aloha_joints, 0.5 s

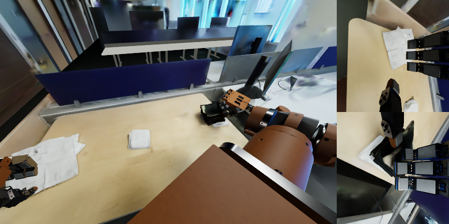R joints 77 -45 -24 -51 -49 -84 68, 349 -817 147, 16 -12 -98, -75 63 -20, 7, tips -133 -60 124, -121 -81 109, -83 -95 108, -64 -121 98. L joints -82 -65 -102 124 -72 -28 -135, 538 296 231, -1 0 -100, 92 38 -1, 59, tips -133 58 130, -152 124 128, -127 151 128, -102 175 116. Torso joints 565. Base. Head -40 41. Camera 71 -38 740, 59 -48 -65, -63 -78 0
[-1.424, -1.131, -1.779, 2.164, -1.257, -0.486, -2.358, 0.49, -0.133, 0.058, 0.130, -0.152, 0.124, 0.128, -0.127, 0.151, 0.128, -0.102, 0.175, 0.116, 1.351, -0.794, -0.422, -0.889, -0.853, -1.467, 1.189, 0.06, -0.133, -0.060, 0.124, -0.121, -0.081, 0.109, -0.083, -0.095, 0.108, -0.064, -0.121, 0.098, 0.565, 0.000, 0.000, 0.000, -0.699, 0.721]

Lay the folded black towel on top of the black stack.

[-1.424, -1.131, -1.779, 2.164, -1.257, -0.486, -2.358, 0.48, -0.133, 0.058, 0.130, -0.152, 0.124, 0.128, -0.128, 0.151, 0.128, -0.103, 0.176, 0.116, 1.388, -0.781, -0.423, -0.775, -0.850, -1.523, 1.160, 0.06, -0.132, -0.060, 0.125, -0.122, -0.081, 0.110, -0.083, -0.095, 0.108, -0.064, -0.121, 0.098, 0.565, 0.000, 0.000, 0.000, -0.699, 0.721]
